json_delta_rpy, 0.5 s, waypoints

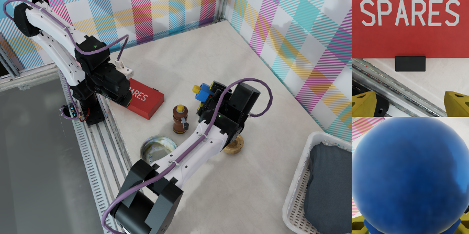R 344 -3 236, 18 87 -46, -61 -27 -75, 50. L 105 212 104, 22 13 -97, 56 -83 1, 61. Camera 46 -413 865, 23 50 -83, 91 -42 0

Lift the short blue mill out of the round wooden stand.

{"right": {"position": {"x": -79.6, "y": 38.6, "z": -8.4}, "rotation": {"roll": -0.3, "pitch": 25.0, "yaw": 9.6}, "grip": 0.41}, "left": {"rotation": {"roll": 0.1, "pitch": 0.0, "yaw": 0.0}, "grip": 0.66}}
